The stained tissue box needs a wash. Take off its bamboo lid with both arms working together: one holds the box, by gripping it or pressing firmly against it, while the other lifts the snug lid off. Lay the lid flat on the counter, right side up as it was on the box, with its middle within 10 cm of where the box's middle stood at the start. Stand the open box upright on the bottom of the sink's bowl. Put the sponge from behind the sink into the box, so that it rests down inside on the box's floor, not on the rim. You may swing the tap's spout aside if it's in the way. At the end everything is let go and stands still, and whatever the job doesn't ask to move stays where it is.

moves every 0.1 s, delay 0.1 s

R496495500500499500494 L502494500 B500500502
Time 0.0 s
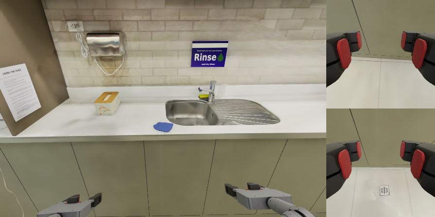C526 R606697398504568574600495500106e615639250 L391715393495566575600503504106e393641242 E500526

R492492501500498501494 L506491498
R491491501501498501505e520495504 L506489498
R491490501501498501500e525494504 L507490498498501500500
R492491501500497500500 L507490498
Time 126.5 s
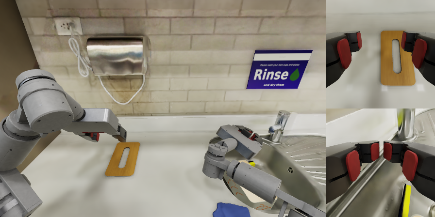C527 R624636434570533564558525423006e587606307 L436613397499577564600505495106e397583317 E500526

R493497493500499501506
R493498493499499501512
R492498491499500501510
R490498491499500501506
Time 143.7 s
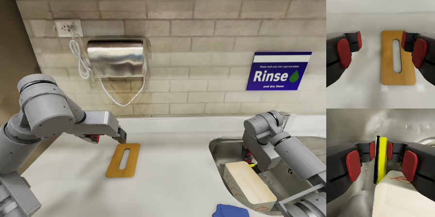C527 R622672411521591536523531408043e606597307 L436611394499577564600505495106e398580314 E500526

R500499500500500500505
hold
hold
hold
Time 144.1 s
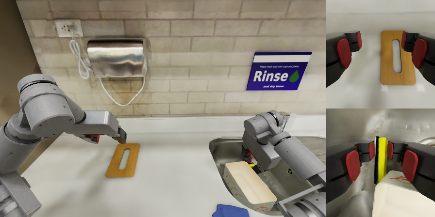C527 R622672411521591536523531408040e606597307 L436611394499577564600505495106e398580314 E500526

R500500500500500500509
hold
hold
hold
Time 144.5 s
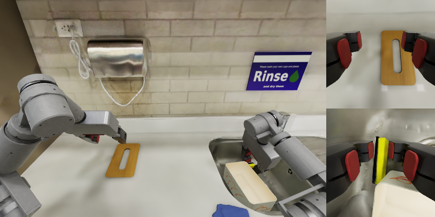C527 R622672411521591536523531408045e606597307 L436611394499577564600505495106e398580314 E500526

R500499500500500500505
R500500500500500500507
hold
hold
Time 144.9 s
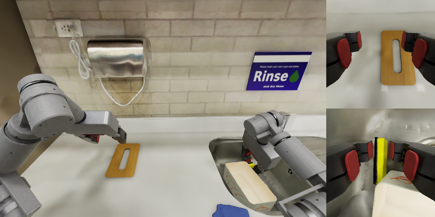C527 R622672411521591536523531408048e606597307 L436611394499577564600505495106e398580314 E500526

hold
R500499500500500500505
R500499500500500500505
hold
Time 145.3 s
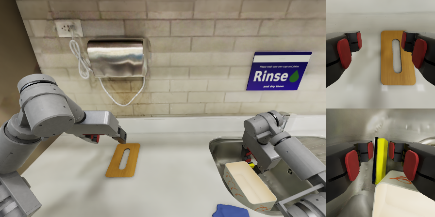C527 R622672411521591536523531408049e606597307 L436611394499577564600505495106e398580314 E500526

hold
R500500500500500500507
R500500500500500500506
hold
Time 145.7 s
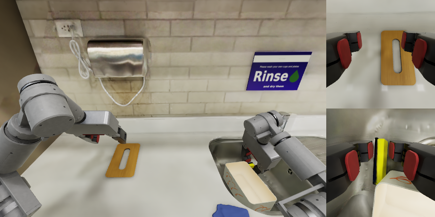C527 R622672411521591536523531408050e606597307 L436611394499577564600505495106e398580314 E500526

hold
hold
R500499500500500500508
hold
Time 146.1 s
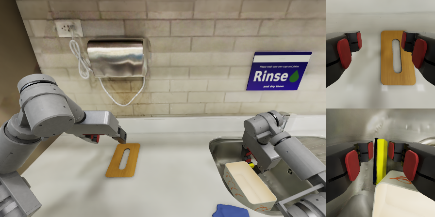C527 R622672411521591536523531408050e606597307 L436611394499577564600505495106e398580314 E500526

hold
hold
R500500500500500500507
R500500500500500500507
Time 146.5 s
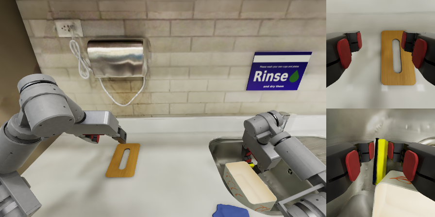C527 R622672411521591536523531408048e606597307 L436611394499577564600505495106e398580314 E500526

hold
hold
R500500500500500500506
R500500500500500500507
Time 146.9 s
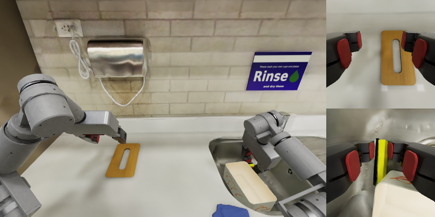C527 R622672411521591536523531408047e606597307 L436611394499577564600505495106e398580314 E500526

hold
hold
hold
R500499500500500500505
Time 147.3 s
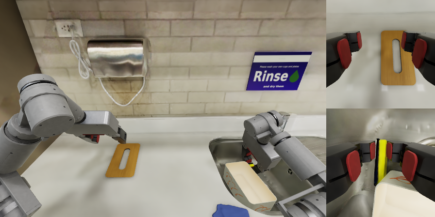C527 R622672411521591536523531408043e606597307 L436611394499577564600505495106e398580314 E500526

hold
hold
hold
R500500500500500500506
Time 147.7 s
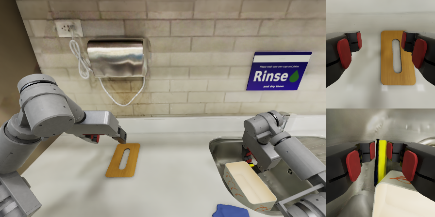C527 R622672411521591536523531408041e606597307 L436611394499577564600505495106e398580314 E500526

R500500500500500500507
hold
hold
hold
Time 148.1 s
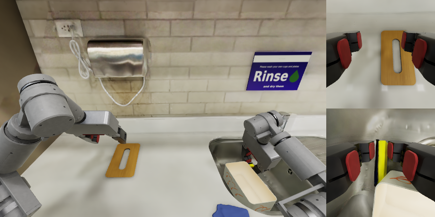C527 R622672411521591536523531408041e606597307 L436611394499577564600505495106e398580314 E500526

R500499500500500500507
R500500500500500500505
hold
hold
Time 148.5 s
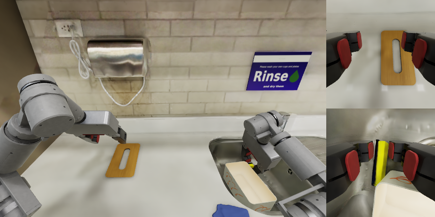C527 R622672411521591536523531408045e606597307 L436611394499577564600505495106e398580314 E500526

R500499499500500500505
R500499500500500500507
hold
hold
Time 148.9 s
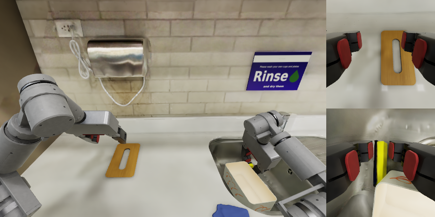C527 R622672411521591536523531408047e606597307 L436611394499577564600505495106e398580314 E500526

hold
R500499500500500500507
R500500500500500500505
hold
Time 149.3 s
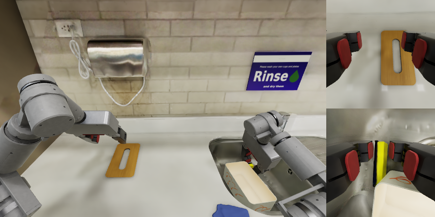C527 R622672411521591536523531408050e606597307 L436611394499577564600505495106e398580314 E500526

hold
hold
R500499500500500500508
hold
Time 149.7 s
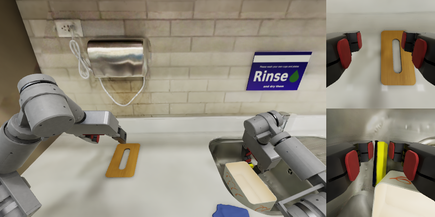C527 R622672411521591536523531408050e606597307 L436611394499577564600505495106e398580314 E500526

hold
hold
R500500500500500500492
R500500500500500500495
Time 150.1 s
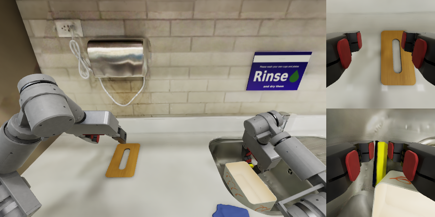C527 R622672411521591536523531408036e606597307 L436611394499577564600505495106e398580314 E500526

R500500500500500500513
hold
hold
hold
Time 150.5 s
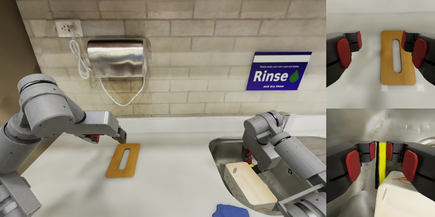C527 R622672411521591536523531408031e606597307 L436611394499577564600505495106e398580314 E500526

hold
R500499500500500500508
R500499500500500500514
hold
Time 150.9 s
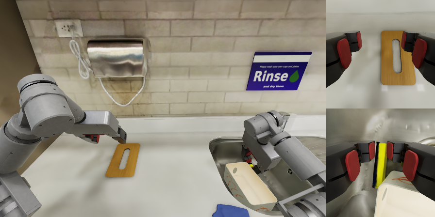C527 R622672411521591536523531408036e606597307 L436611394499577564600505495106e398580314 E500526

hold
hold
hold
hold
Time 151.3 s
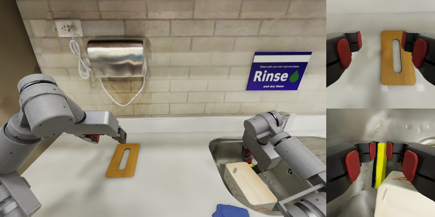C527 R622672411521591536523531408032e606597307 L436611394499577564600505495106e398580314 E500526

hold
R500500500500500500505
R500500500500500500508
R500499500500500500509
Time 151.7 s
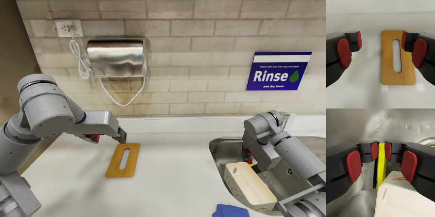C527 R622672411521591536523531408029e606597307 L436611394499577564600505495106e398580314 E500526

hold
hold
hold
hold
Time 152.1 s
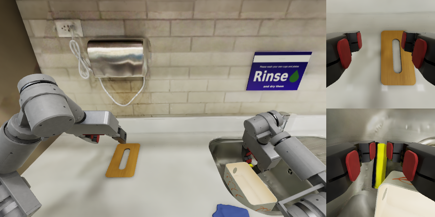C527 R622672411521591536523531408034e606597307 L436611394499577564600505495106e398580314 E500526

hold
hold
R500500500500500500505
R500500500500500500506
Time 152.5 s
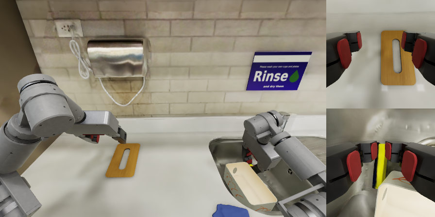C527 R622672411521591536523531408028e606597307 L436611394499577564600505495106e398580314 E500526

R500500500500500500506
R500500499500500500495
R500499500500500500492
R500500500500500500509
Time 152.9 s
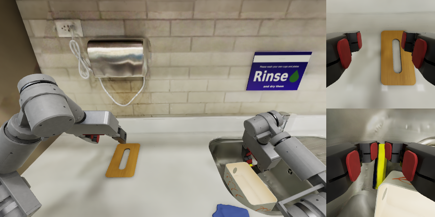C527 R622672411521591536523531408019e606597307 L436611394499577564600505495106e398580314 E500526

R500500500500500500514
R500499500500500500513
R500499500500500500511
R500500500500500500506
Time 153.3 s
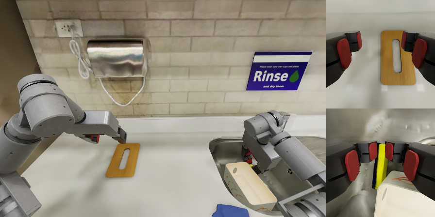C527 R622672411521591536523531408017e606597307 L436611394499577564600505495106e398580314 E500526

R500500500500500500513
R500500500500500500506
R500500500500500500511
R500499500500500500509
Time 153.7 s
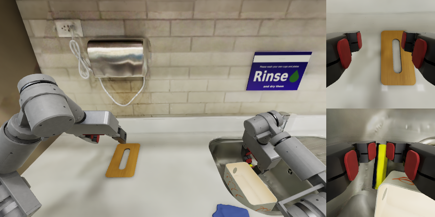C527 R622672411521591536523531408020e606597307 L436611394499577564600505495106e398580314 E500526

R500499500500500500511
R500500500500500500511
R500500500500500500508
R500499500500500500510
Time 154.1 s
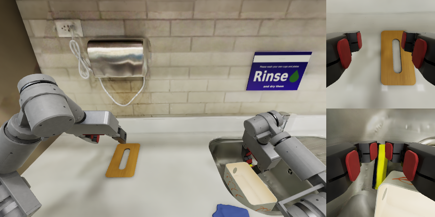C527 R622672411521591536523531408021e606597307 L436611394499577564600505495106e398580314 E500526

hold
hold
hold
R500500500500500500493
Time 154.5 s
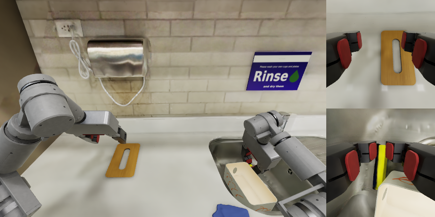C527 R622672411521591536523531408021e606597307 L436611394499577564600505495106e398580314 E500526

R500500500500500500492
hold
hold
hold
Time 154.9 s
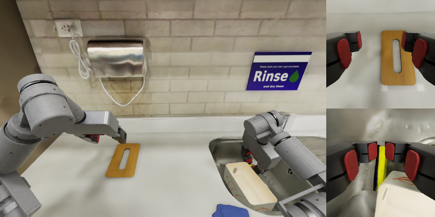C527 R622672411521591536523531408011e606597307 L436611394499577564600505495106e398580314 E500526

hold
hold
hold
hold
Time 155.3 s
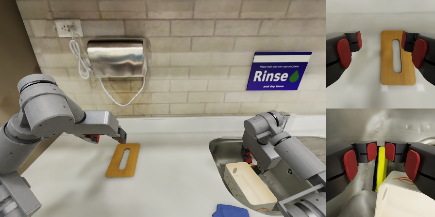C527 R622672411521591536523531408008e606597307 L436611394499577564600505495106e398580314 E500526

hold
hold
hold
hold
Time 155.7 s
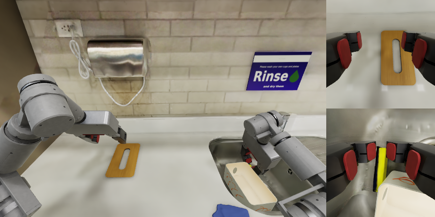C527 R622672411521591536523531408012e606597307 L436611394499577564600505495106e398580314 E500526

hold
hold
hold
hold
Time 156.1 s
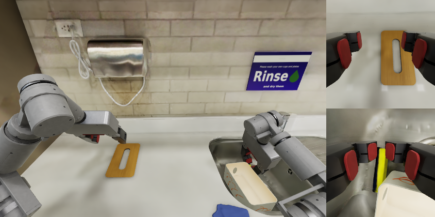C527 R622672411521591536523531408012e606597307 L436611394499577564600505495106e398580314 E500526

hold
hold
hold
hold
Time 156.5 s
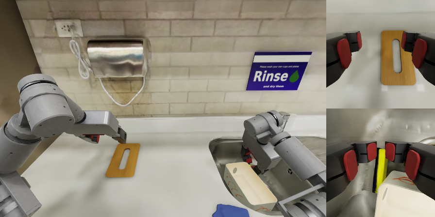C527 R622672411521591536523531408009e606597307 L436611394499577564600505495106e398580314 E500526

hold
hold
hold
hold
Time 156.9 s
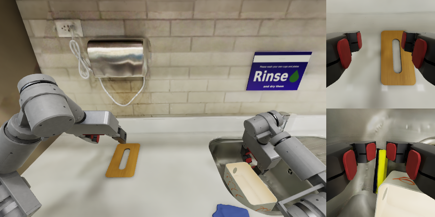C527 R622672411521591536523531408009e606597307 L436611394499577564600505495106e398580314 E500526

hold
hold
hold
hold
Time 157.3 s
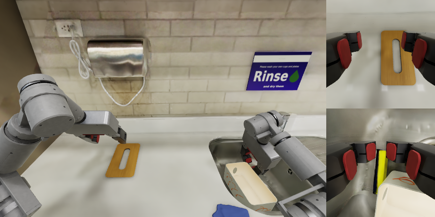C527 R622672411521591536523531408010e606597307 L436611394499577564600505495106e398580314 E500526

hold
hold
hold
hold
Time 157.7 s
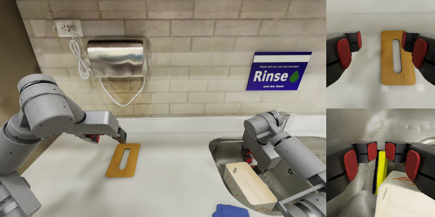C527 R622672411521591536523531408010e606597307 L436611394499577564600505495106e398580314 E500526

hold
hold
hold
hold
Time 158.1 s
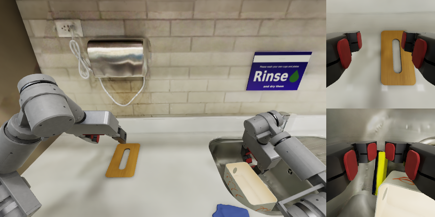C527 R622672412521591536523531408009e606597307 L436611394499577564600505495106e398580314 E500526

hold
hold
hold
hold
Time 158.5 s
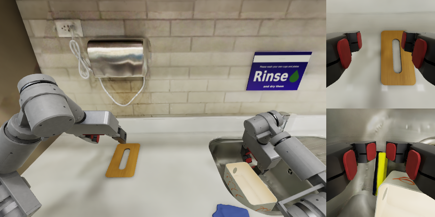C527 R622672411521591536523531408009e606597307 L436611394499577564600505495106e398580314 E500526

hold
hold
hold
hold
hold
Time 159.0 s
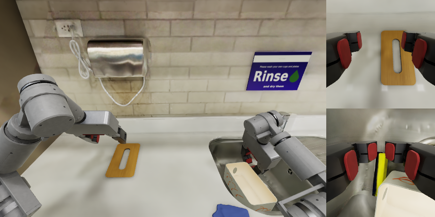C527 R622672411521591536523531408011e606597307 L436611394499577564600505495106e398580314 E500526

hold
hold
hold
hold
